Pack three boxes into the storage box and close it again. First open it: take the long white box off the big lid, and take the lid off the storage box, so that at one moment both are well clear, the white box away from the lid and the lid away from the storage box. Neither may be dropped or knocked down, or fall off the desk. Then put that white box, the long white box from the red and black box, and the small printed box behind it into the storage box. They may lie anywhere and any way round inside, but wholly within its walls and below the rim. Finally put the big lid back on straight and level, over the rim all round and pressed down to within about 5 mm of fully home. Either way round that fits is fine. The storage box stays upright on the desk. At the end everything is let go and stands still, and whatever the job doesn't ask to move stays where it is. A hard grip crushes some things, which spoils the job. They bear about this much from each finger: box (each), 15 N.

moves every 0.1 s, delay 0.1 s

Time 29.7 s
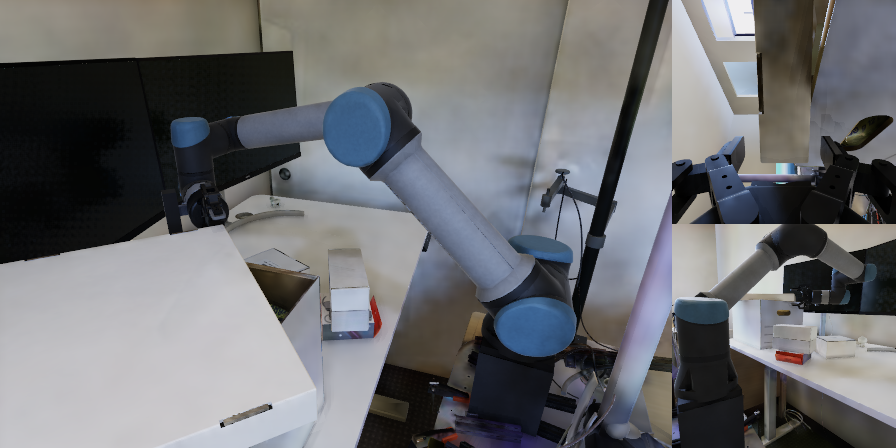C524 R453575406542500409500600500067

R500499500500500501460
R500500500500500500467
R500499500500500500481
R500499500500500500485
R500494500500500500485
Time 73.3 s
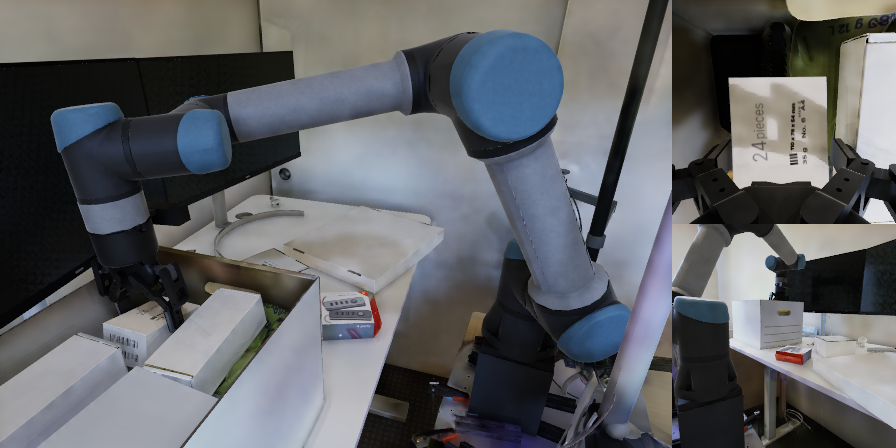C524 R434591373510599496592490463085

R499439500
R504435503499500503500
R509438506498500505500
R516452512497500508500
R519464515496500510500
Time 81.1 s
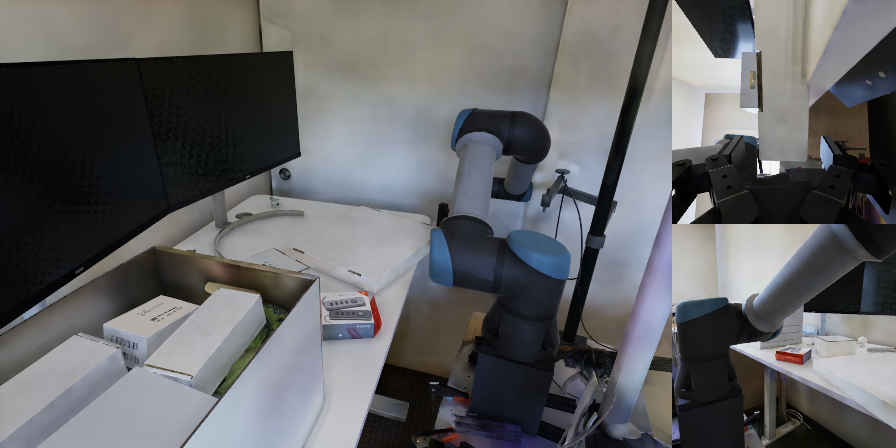C524 R585641545437499423499600499068

R500498501
R500498501
R500498502
R500498501
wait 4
R500500500500500500460
R500500500500500500460
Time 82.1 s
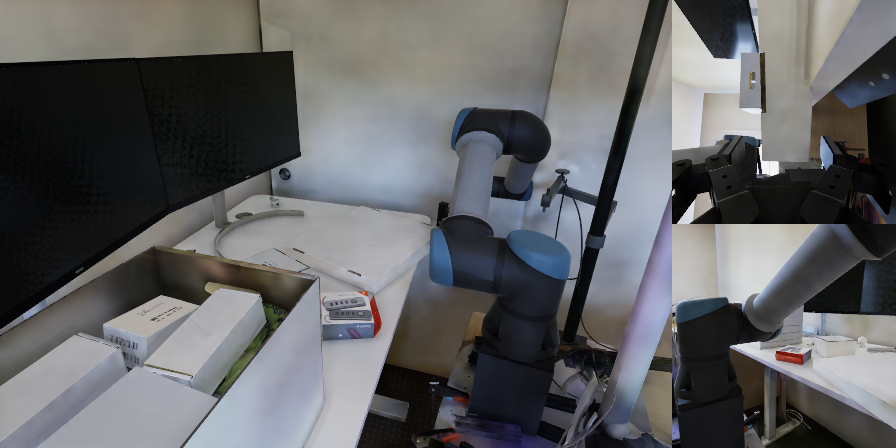C524 R585641546437500423499600500067

R500499500500500500460
R500499500500500500467
R500499500500500500481
R500499500500500500485
R500495500500500500485
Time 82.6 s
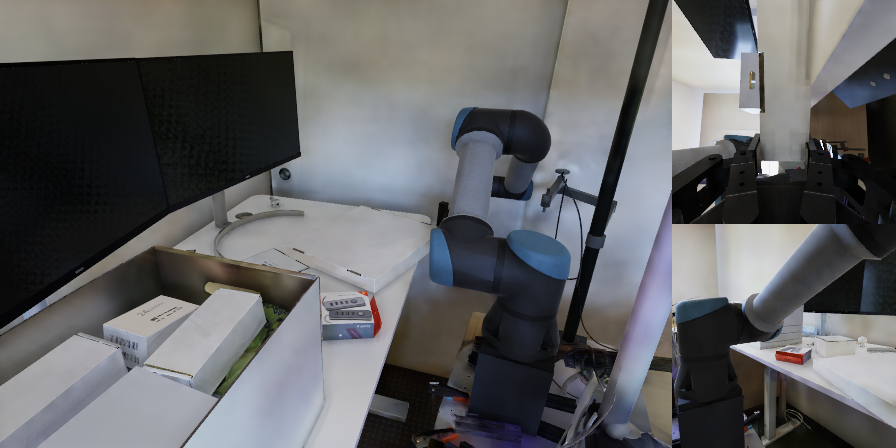C524 R585641546437500423499600500035

R500490500500500500485
R500481500
R500475500
R500476500
R500482499
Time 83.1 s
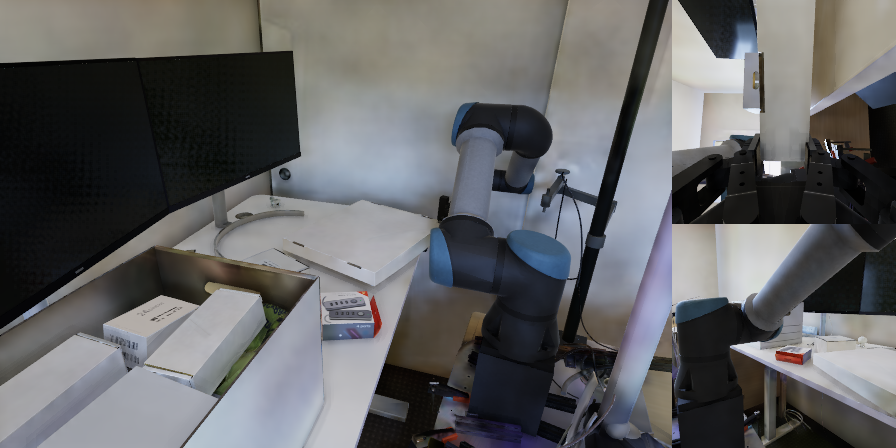C524 R585633546437500423500600501035

R500492499
R499496499
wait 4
R500496499
R499491499
R498478498
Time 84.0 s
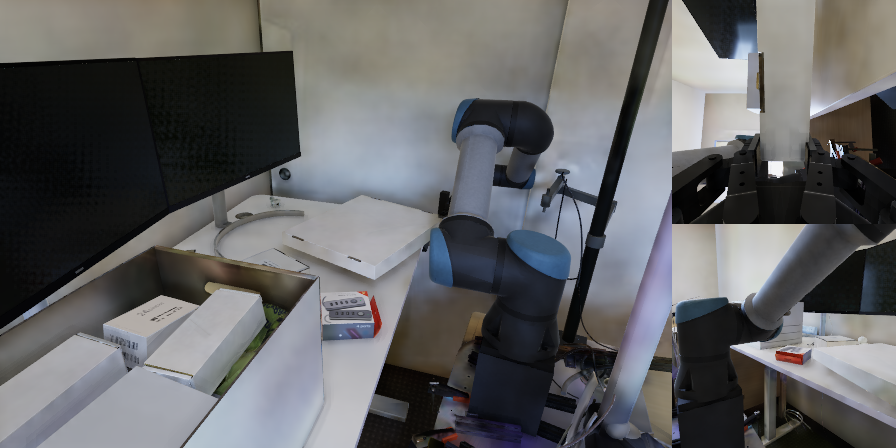C524 R585630546437500423499600500035

R496469496
R494453494
R493444494
R492433493
R491431492
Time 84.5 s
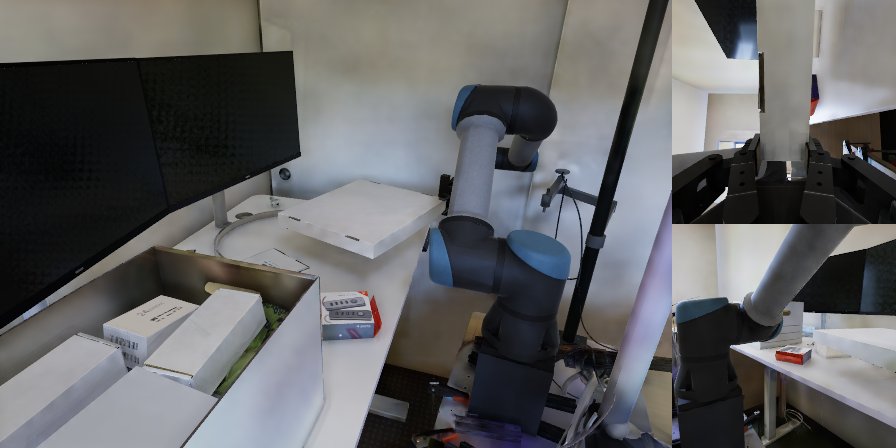C524 R583609544437500423499600500035

R487430486
R485431483500499500490
R481435475
R478438471500498499490
R473446462500497499490
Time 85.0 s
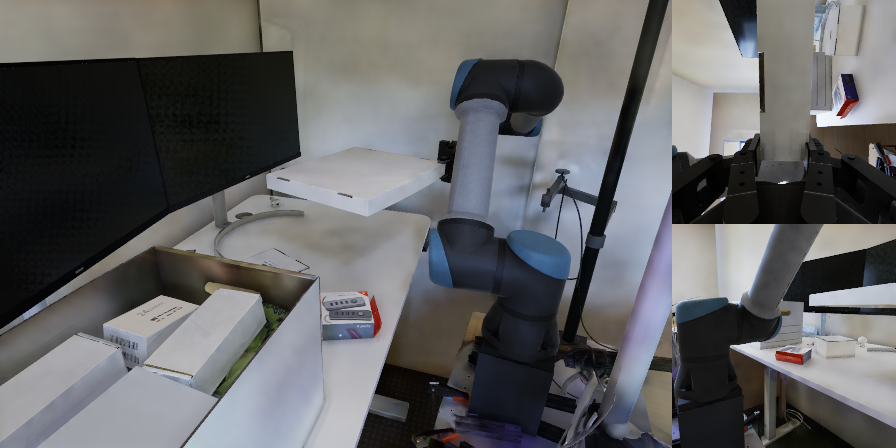C524 R576579535437500422499600500035

R470451457500496500490
R466462449500496500490
R464468446500496500490
R462479443500496500490
R462484442500496500490
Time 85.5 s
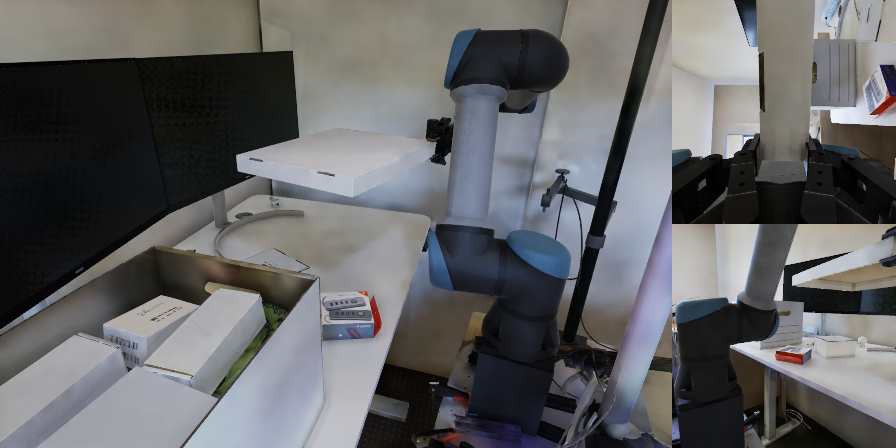C524 R561562513442500418500600500035

R461491440500496500490
R461493440500495500490
R461495439500495500490
R461495439500495499490
R462496439500496499490
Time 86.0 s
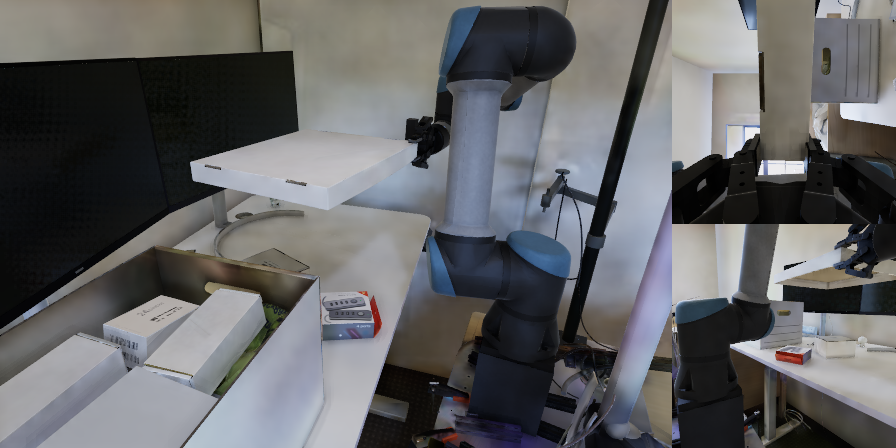C524 R544558486448500415500600500035

R463497439500496499490
R464497438500496500490
R465497437501496499490
R465498437501496499490
R466499436501496498490
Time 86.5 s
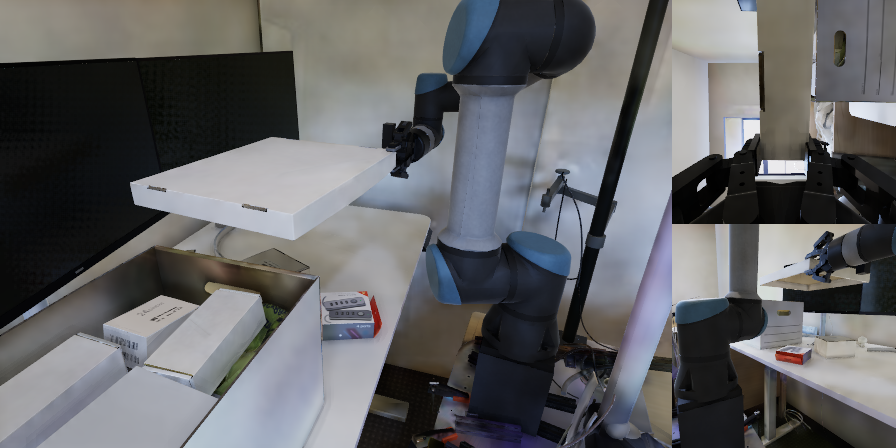C524 R527556458453501412501600500035

R467500436500496498490
R468501435500497498490
R469502435500497498490
R470502434500497498490
R471502434501497498490
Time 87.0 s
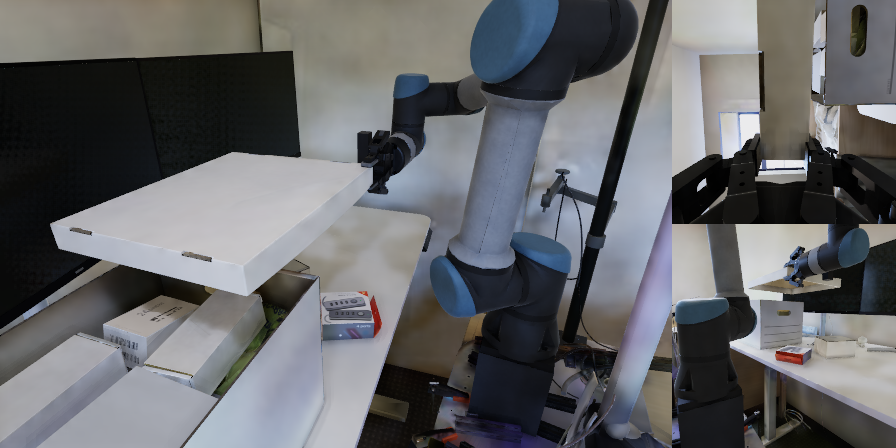C524 R513557429458502409503600501035

R471502434501497498490
R472503434501498497490
R472503434500497497490
R473503437500498497490
R474503440500497498490
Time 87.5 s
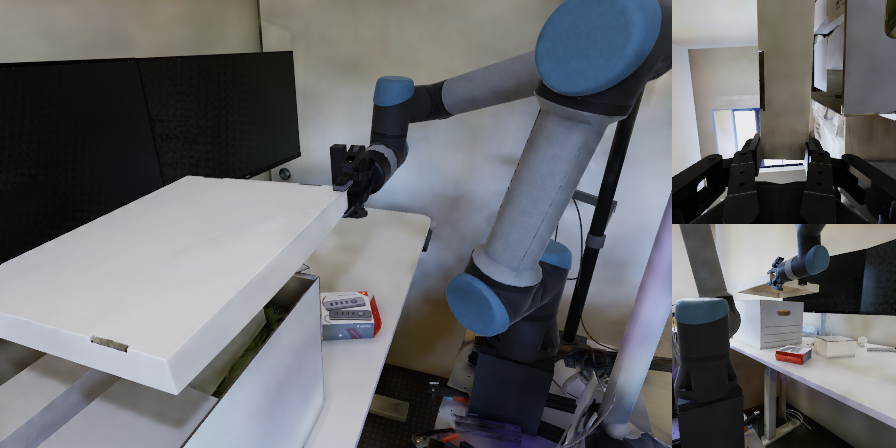C524 R500557399462504408507600502035

R478503450
R482502458501498498490
R487501474
R492501482
R496501493
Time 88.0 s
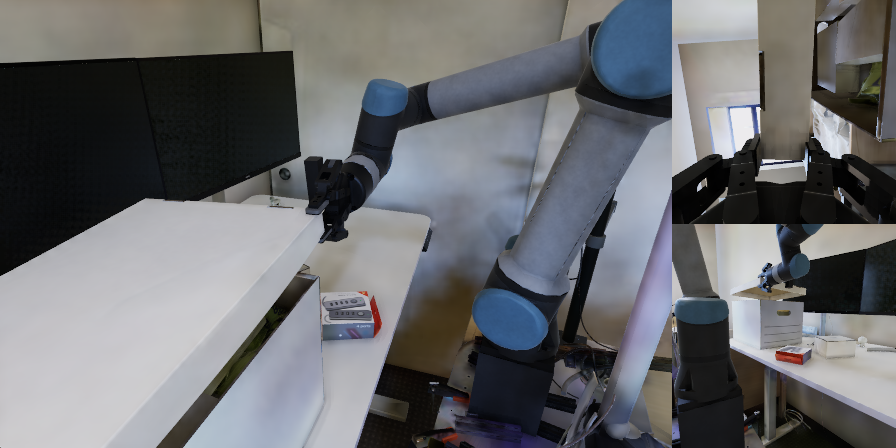C524 R493558382464506407509600503035

R498501497
hold
hold
R499506500
R500511500
R500519500
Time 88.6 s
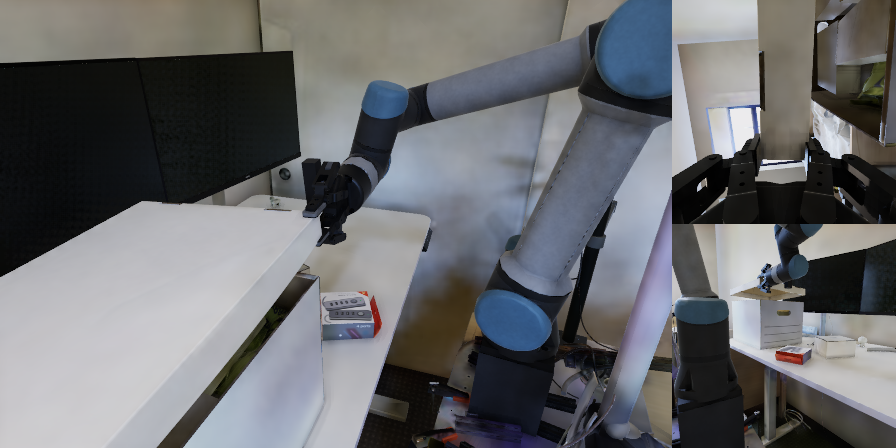C524 R492560381464506407509600503035

R500522501
R501521502
R503516503
R506510504
R507506506
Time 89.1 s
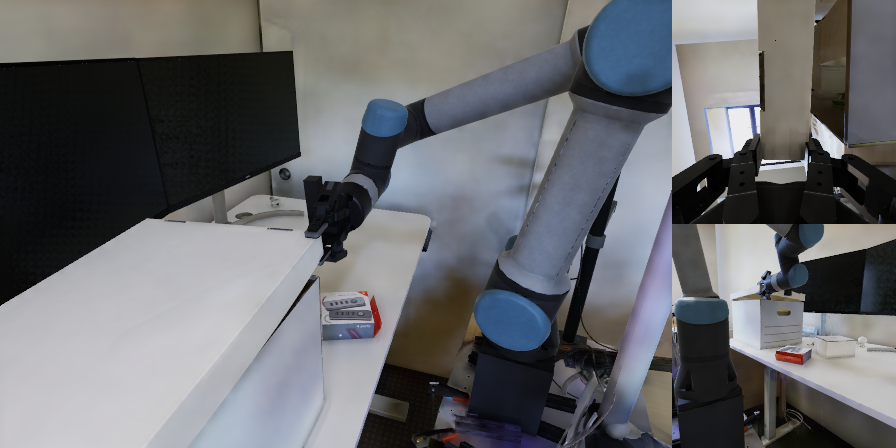C524 R493567382464506407509600503035

R507505506
R506506505
R504509502
R502510501
R501507500
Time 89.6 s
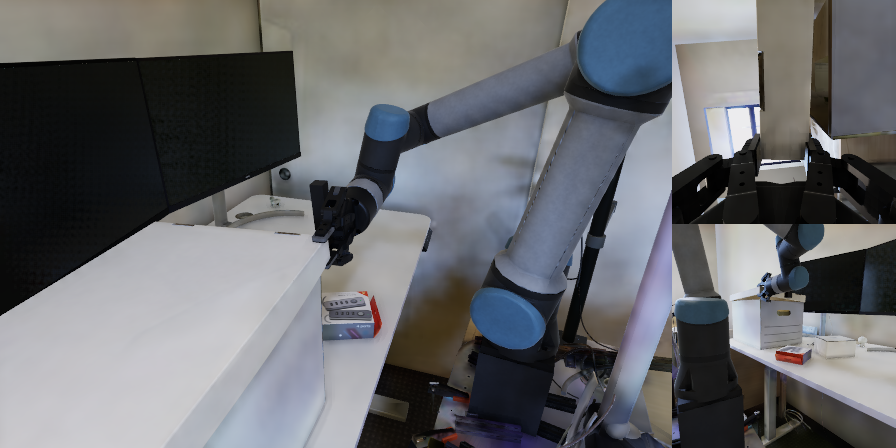C524 R495570384464506407509600503035

R500503501
hold
hold
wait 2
R500500500500499500514
R500498500500500500510
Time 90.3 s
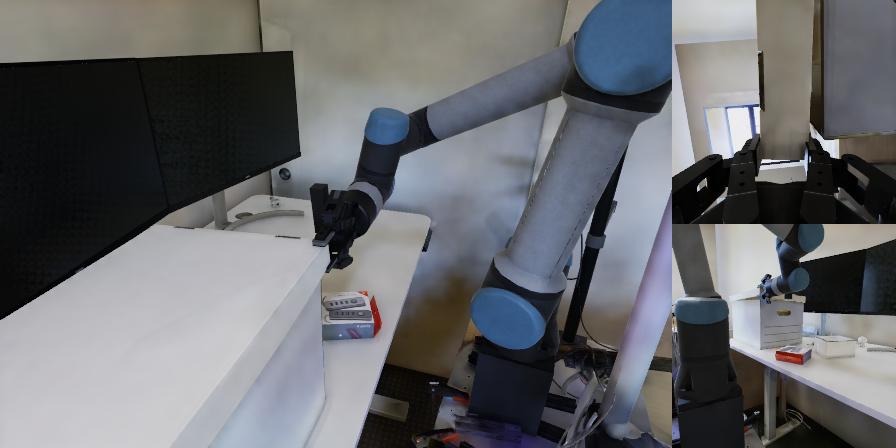C524 R495571384464506407509600503035

R500497500500500500510
R500497500
R501498502499500502500
R502499505498500504500
R502499507498500506500
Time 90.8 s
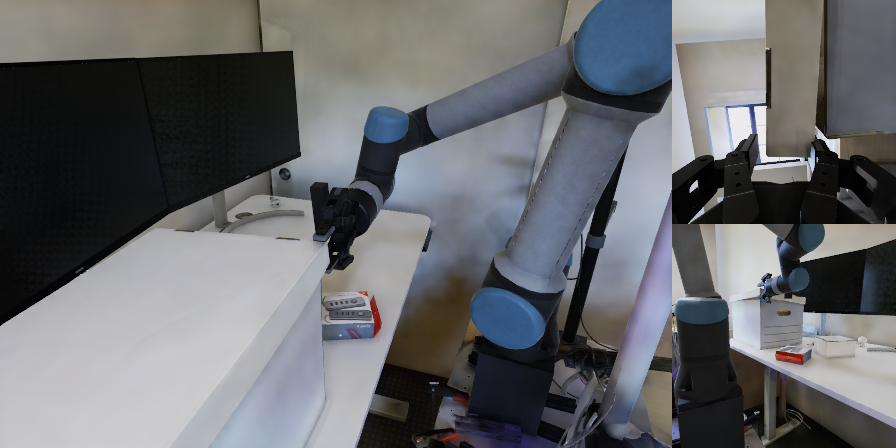C524 R496570384464505407507600502044

R502499508498500507500
R502501507498500505500
R501503505499500504500
R500506503
R499508501
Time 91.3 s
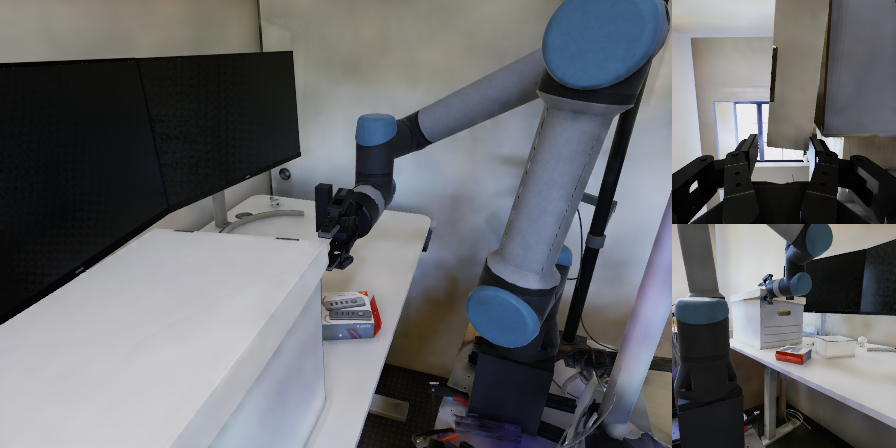C524 R497571387464500407500600500044

R500510501
R500510500
R500512500
R500515500
R500517500
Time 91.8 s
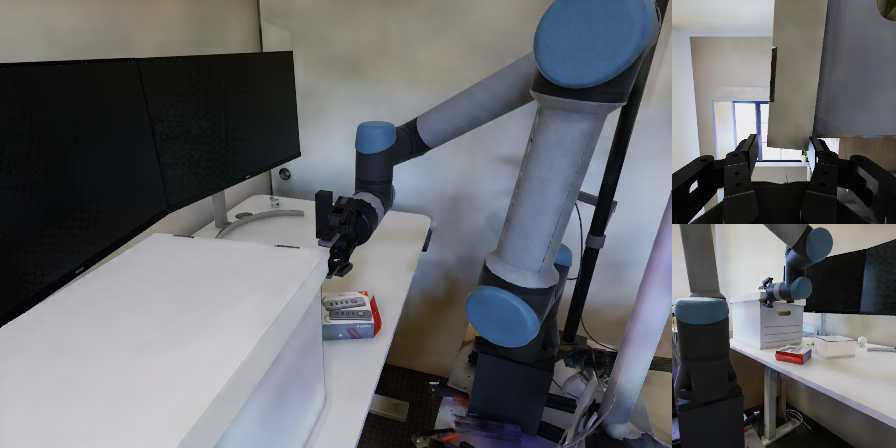C524 R497575387464500407500600500044

R500518499
R500517500
R500518500
R500515500
R500514499
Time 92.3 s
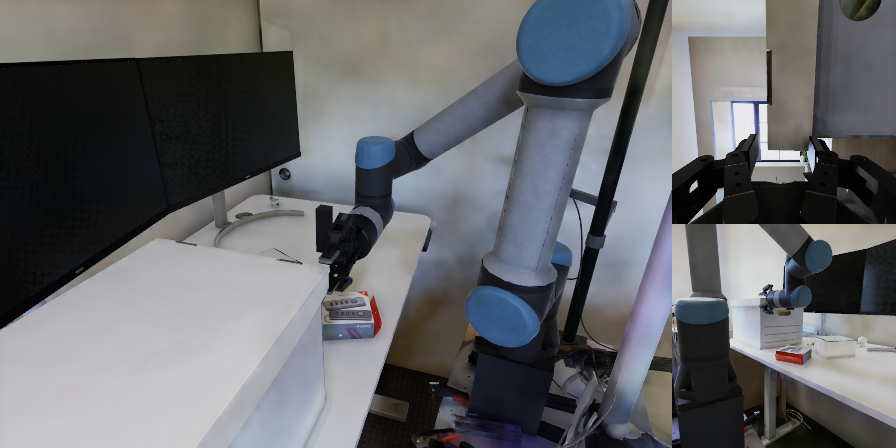C524 R497583387464500407500600500044

R500508499
R500505499
hold
hold
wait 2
R501500505500500500540
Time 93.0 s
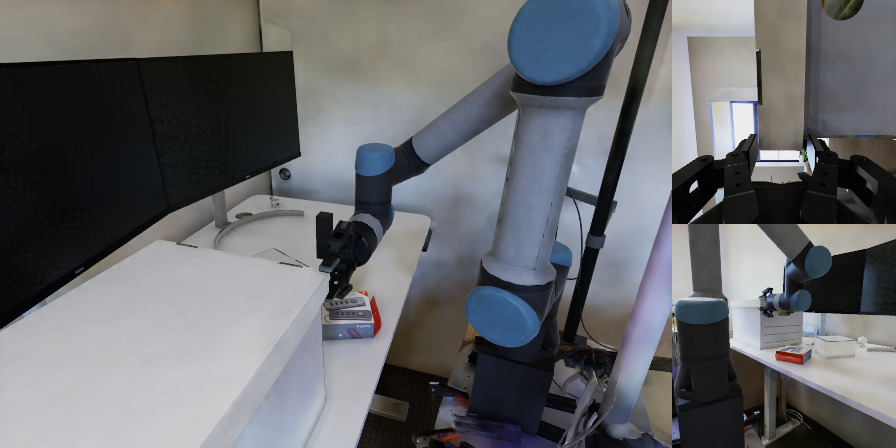C524 R497585387464500407500600500044

R503500510500500500540
R507498521500500499540
R510496528501500499529
R508484529505501498517
R504474524508501497506
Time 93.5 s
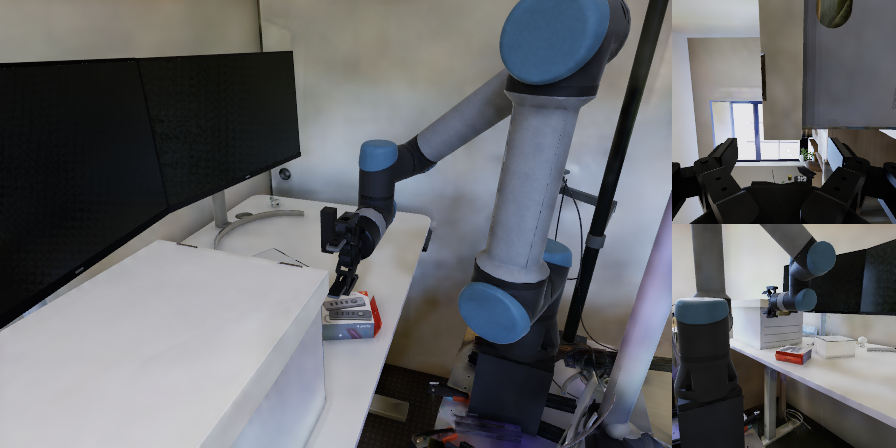C524 R500584395464502407501600501085

R499457522514501495500
R497448523517501493500
R496441523519502493500
R496441523519502492500
R497449520516502494500
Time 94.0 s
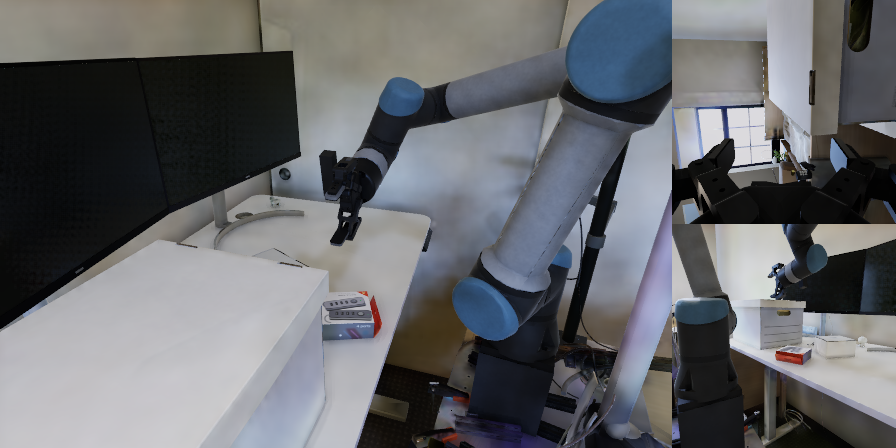C524 R499562405463527411511596525085

R498457517514501494500
R499472511509501497500
R499480508506501497500
R500491503
R500495502
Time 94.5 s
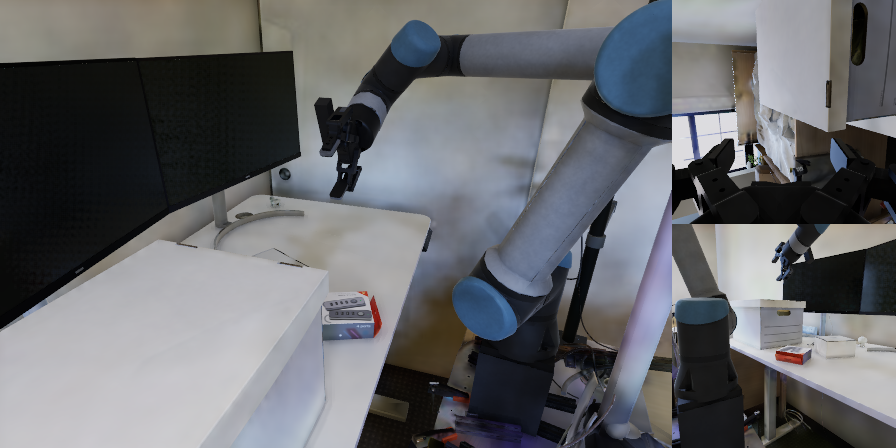C524 R498549410464541416517591538085

R500498501
hold
hold
hold
hold
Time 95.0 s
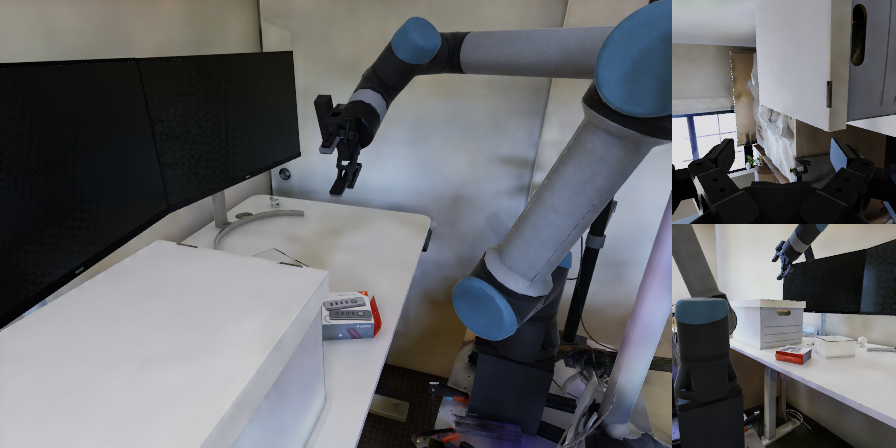C524 R498549410464542416517591538085

hold
hold
hold
hold
hold
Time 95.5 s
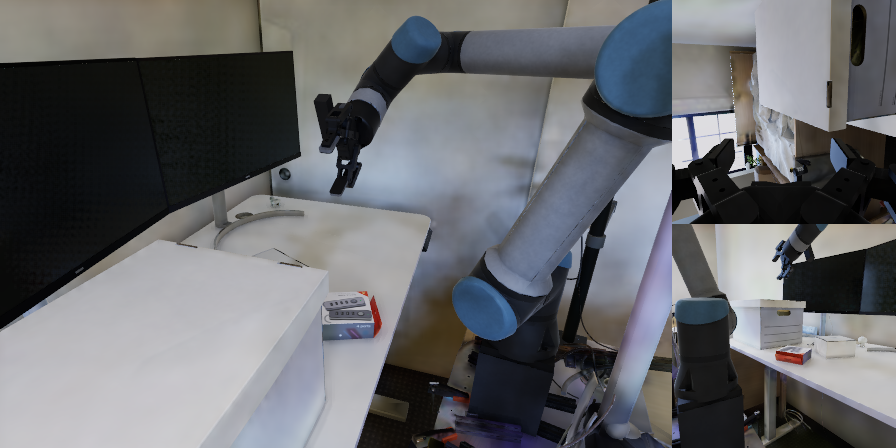C524 R498549410464542417517591538085

hold
hold
hold
hold
hold
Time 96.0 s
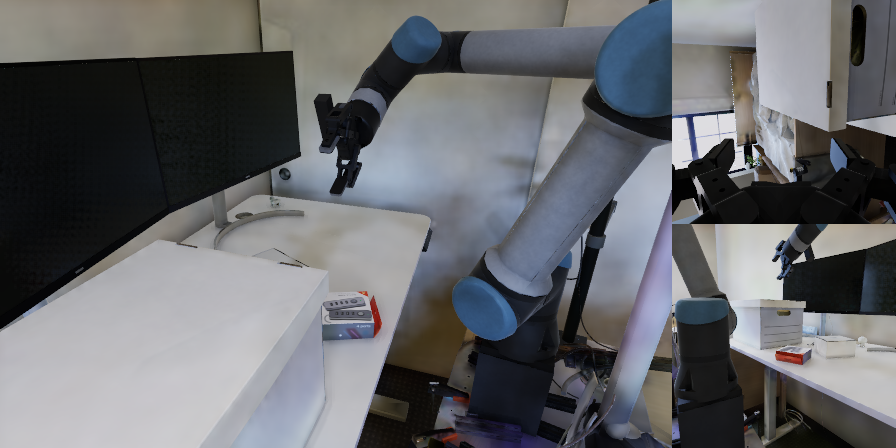C524 R498549410464542417517591538085

done
